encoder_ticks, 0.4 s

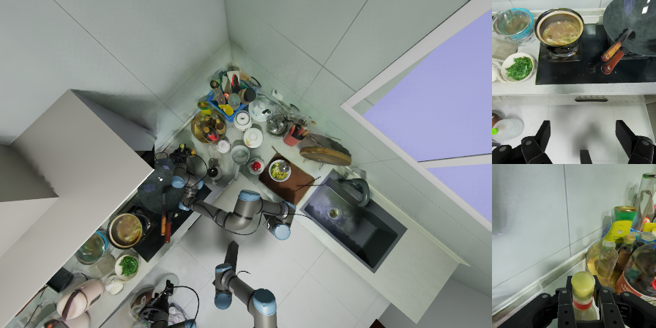R joints -67 -136 -66 -31 41 46, 919 -276 234, 66 -56 -50, -65 -76 -1, 29. L joints -46 -53 -110 -85 73 40, 370 358 413, 48 2 -88, 0 -100 -2, 87. Camera 418 -394 1453, 7 -7 -100, -74 -67 0
1286,501,1302,1690,2516,2567,29,1526,1442,797,1077,2877,2508,87

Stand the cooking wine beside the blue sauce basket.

1287,497,1293,1715,2515,2554,50,1526,1442,797,1077,2877,2508,88
